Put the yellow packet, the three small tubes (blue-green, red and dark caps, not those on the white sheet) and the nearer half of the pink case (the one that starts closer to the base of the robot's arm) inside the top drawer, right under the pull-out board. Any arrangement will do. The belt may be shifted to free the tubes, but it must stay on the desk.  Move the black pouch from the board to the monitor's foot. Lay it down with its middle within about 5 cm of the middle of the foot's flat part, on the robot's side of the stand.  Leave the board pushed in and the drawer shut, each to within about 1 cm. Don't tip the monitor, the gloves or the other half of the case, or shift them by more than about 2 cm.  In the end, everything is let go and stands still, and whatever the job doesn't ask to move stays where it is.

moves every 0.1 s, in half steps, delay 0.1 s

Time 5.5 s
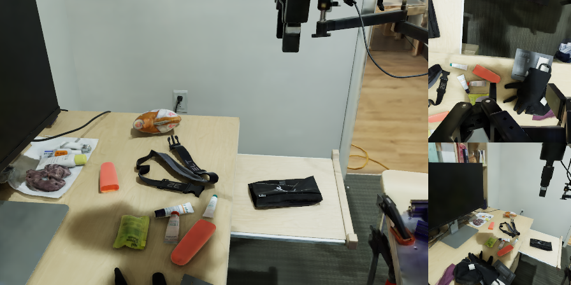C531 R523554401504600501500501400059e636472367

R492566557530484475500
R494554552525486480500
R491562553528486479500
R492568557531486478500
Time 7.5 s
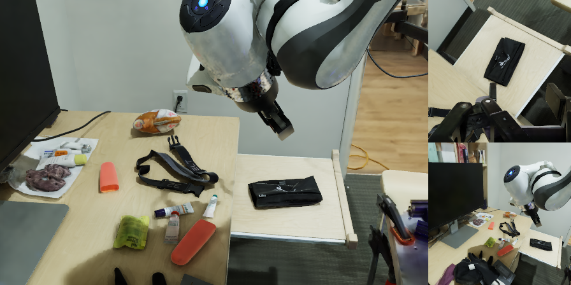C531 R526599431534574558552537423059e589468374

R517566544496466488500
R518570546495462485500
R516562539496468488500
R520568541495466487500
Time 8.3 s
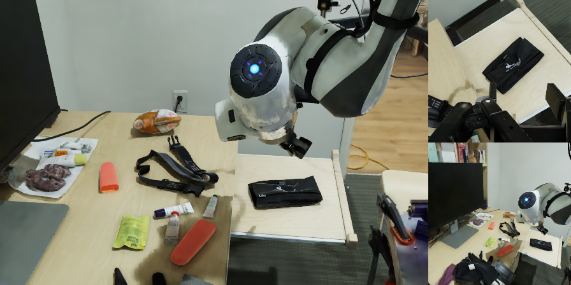C531 R532619444522571567581525447059e577472382

R518564535496470490500
R520572536494470489500
R520576541494468489500
R513566538495472491500
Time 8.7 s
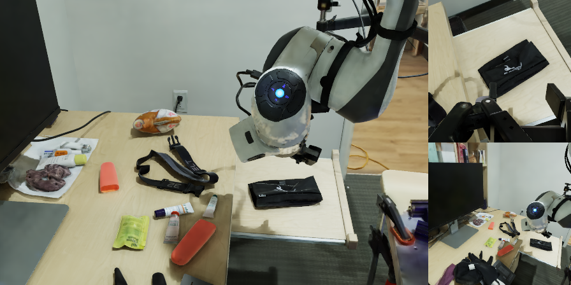C531 R536627449516570570590518461059e572475387

R515572543496470490500
R513578547494468489500
R509568541495472491500
R511570541493474491500
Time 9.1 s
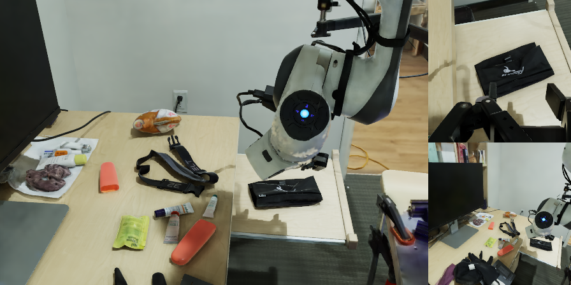C531 R539636454509570571597511477059e566480393

R510566539495474491500
R507562535494476493500
R507554531494480493500
R507546526493484495500
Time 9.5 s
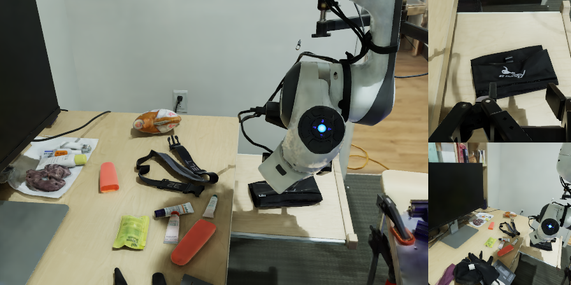C531 R542645459503570571600504492059e560487399

R504538523494488498500
R502532520494490498500
R501526518496492498500
R502524516496492500500
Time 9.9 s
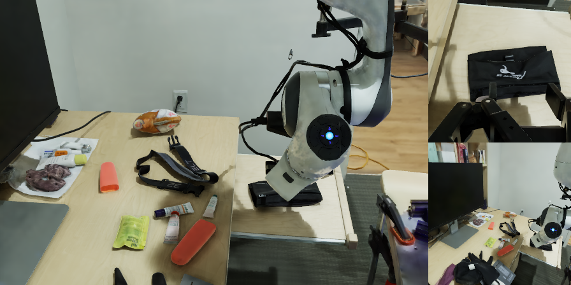C531 R543650461500571571600501499059e557491402

R502522516496494500500
R504522517496494500500
R504518517
R501512513
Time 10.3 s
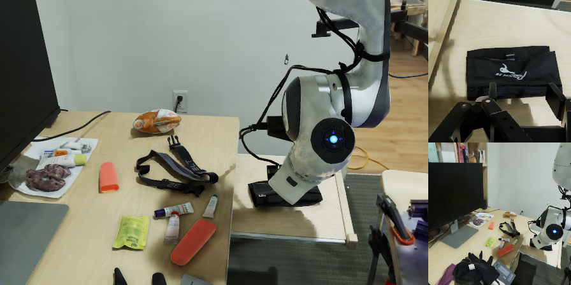C531 R543652463498571570600499503059e556493404

R500508511
R497504507
R498502506
R498502506
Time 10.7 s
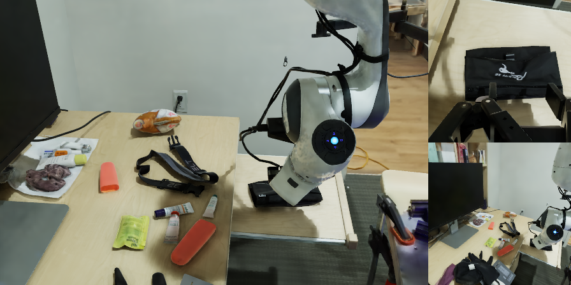C531 R544653463498571570600499504059e555494405

R500502506
R500502504
hold
hold
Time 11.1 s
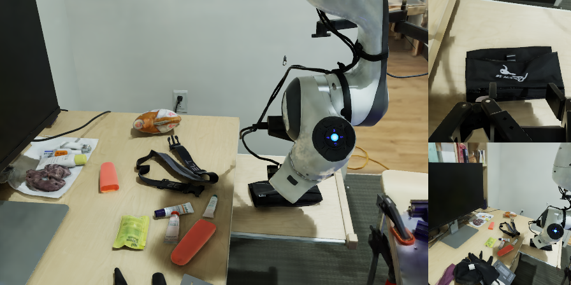C531 R543653464498572569600500503059e556494405

hold
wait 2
R498508527501496498500
R497518555501494498500
R497526581500494500500
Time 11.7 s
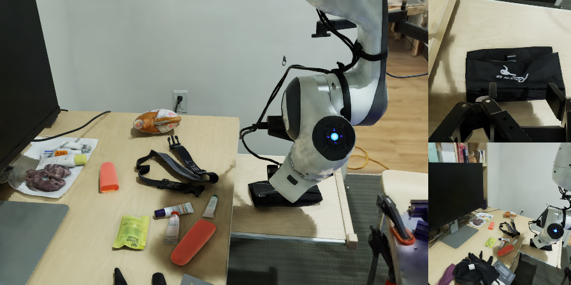C531 R543654465497572569600500504059e556495406

R500534595500494500500
R501534587
R498538585499496497500
R492540583498494499500
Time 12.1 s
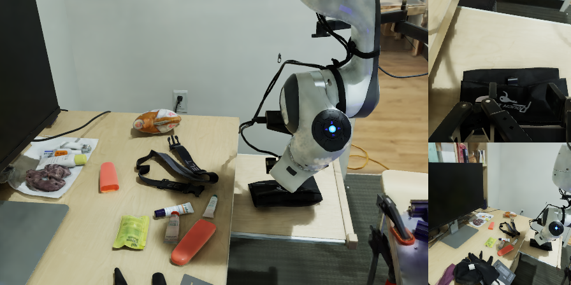C531 R544657478495572570600500507059e556499412

R488534571498494499500
R490538563
R490540556
R488546551
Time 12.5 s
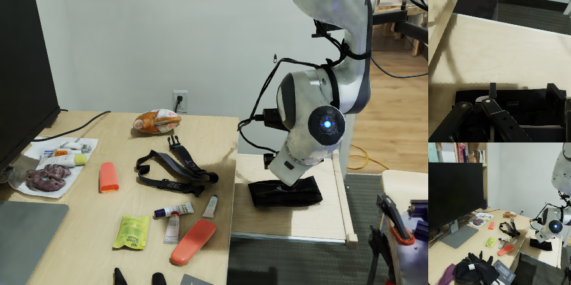C531 R543661489494572569600500509059e556506418

R487550549
R488552540
R488552534e506552539
R489540506e507532526
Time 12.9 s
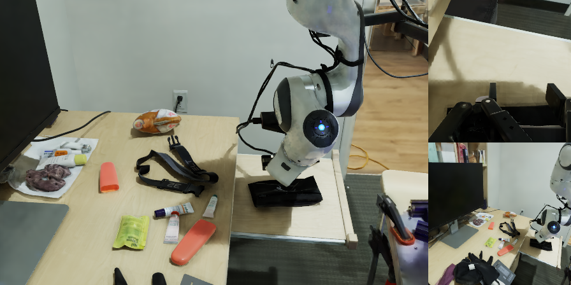C531 R543667496494572569600499510059e555512423

R490526481
R494512463500504500500
R497500455502510501500
R504494441504526500500
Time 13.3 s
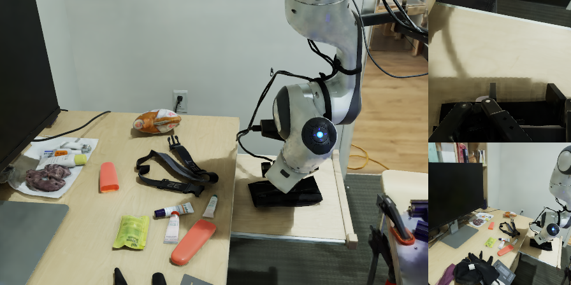C531 R543673494495574567600500508059e554516425

R514490428504538500500
R510488411505534498500
R506486401504524495500
R502484395504514495500
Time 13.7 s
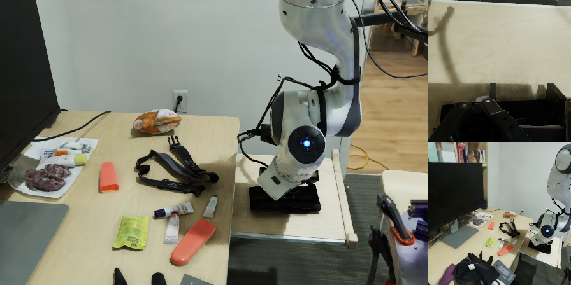C531 R544674485505574568600502491059e552515421

R499482396504508495500
R503480419504504495500
R504480426506504496500
R505478435506504496500
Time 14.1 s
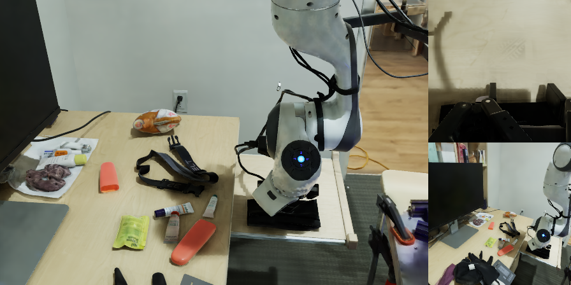C531 R543674474507574567599501489059e549513417

R503476441508504497500
R502472453507502499500
R501472460507502499500
R504472465507502499500
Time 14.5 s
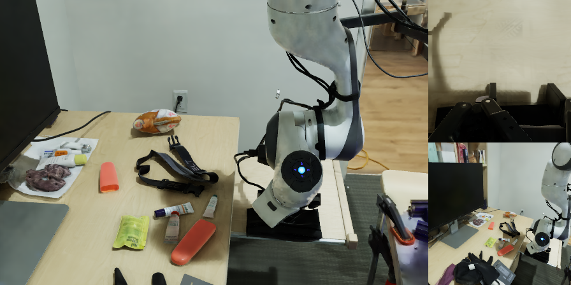C531 R542675466507574566599500489059e547513414

R504472469507504499500
R504472474507504499500
R504472476510502497500
R504472476510502497500
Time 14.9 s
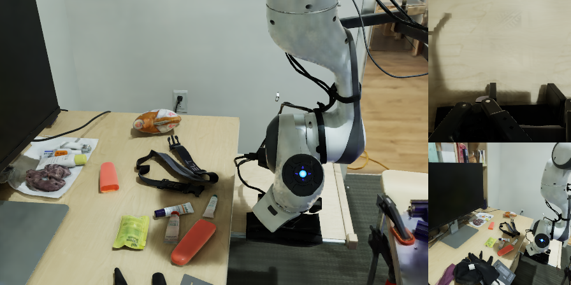C531 R542675463507575566599500489059e547512413

R502472473510502497500
R502472473507502499500
R502472479507502499500
R505472487507504499500
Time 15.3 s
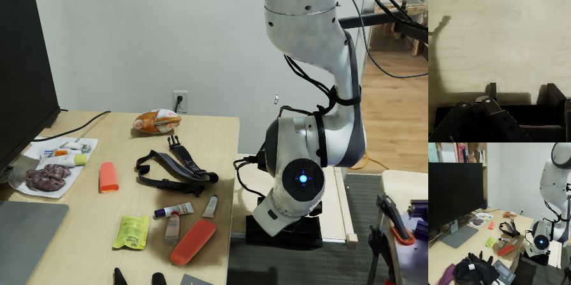C531 R541675460507575566599500489059e546512412

R506472491508504497500
R505472493510504497500
R505472493508502497500
R505472493508502497500
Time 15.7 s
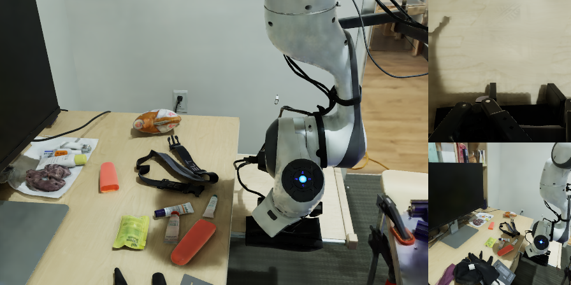C531 R542674459508574567599500488059e546511412

R503476493507500499500
R502480494
R503488499
R504496502
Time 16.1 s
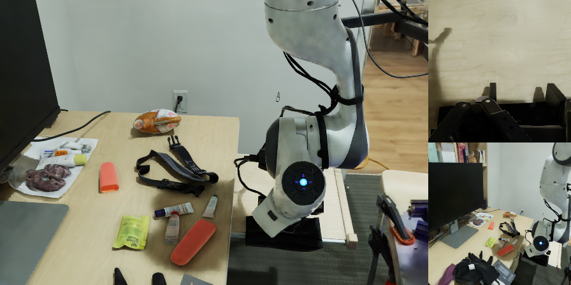C531 R542671458508572569599500487059e546509410

R501502503
R501504503
R501506503
R501506503
R501506503
R501506503
R501506503
R501506503
R501506503
R501506503
R501506503
R499506502
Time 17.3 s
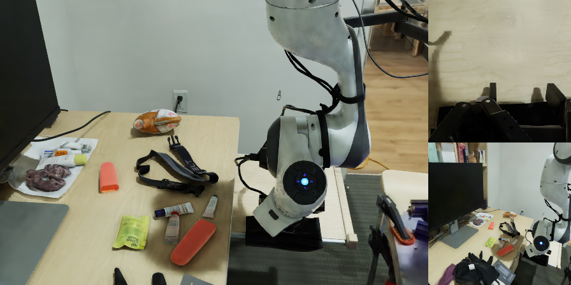C531 R542671458509572569599500488059e546509410

R497504501
R497504501
R497502501
hold
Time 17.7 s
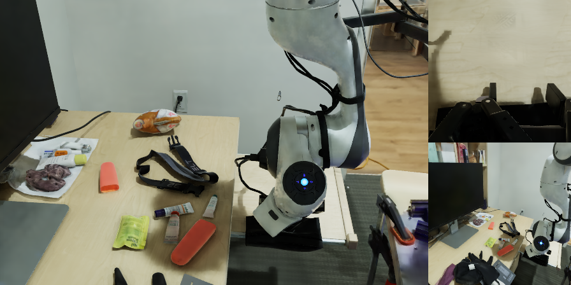C531 R542671459509572569599500487059e546509410

hold
hold
R499470502498500499529
R498440504498500499529
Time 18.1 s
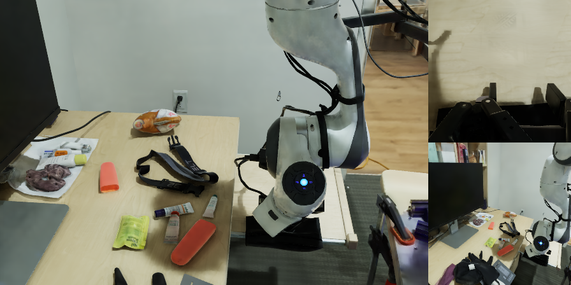C531 R542671459509572569599500488062e547508410

R498408499498500499526
R502382490497502501516
R506394479501514513506
R508416469504526523500
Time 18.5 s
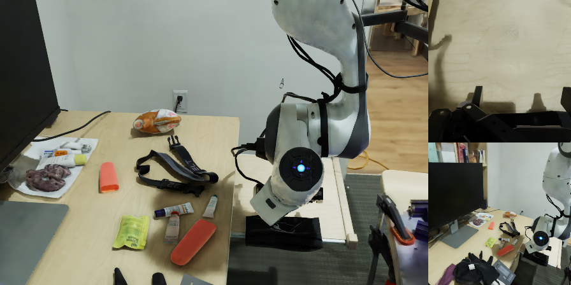C531 R540663460509571570599500488088e549503408

R511444461505536530500
R507466455506542537500
R504476452508544538500
R504480454512544539500
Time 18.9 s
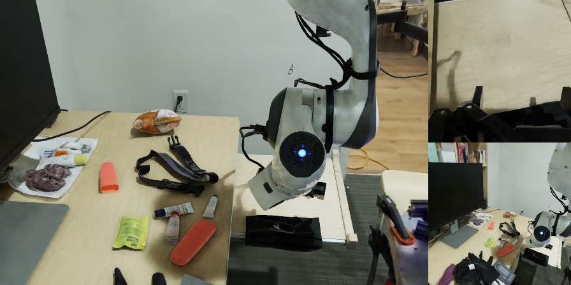C531 R541657457510572569595513472087e553496405

R503482456514544540500
R501480455514544540500
R501480455514544540500
R500480457514544540500
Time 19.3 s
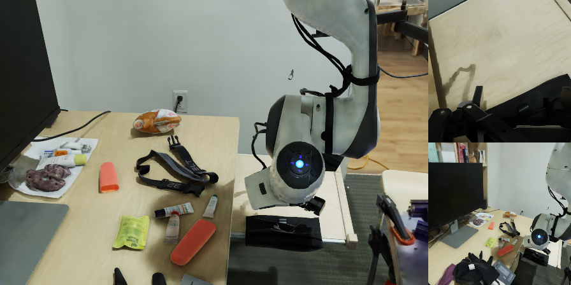C531 R540657451512571570583531454087e553496404

R502480458515544538500
R502482458515544538500
R502482458515544538500
R500482457516544539500
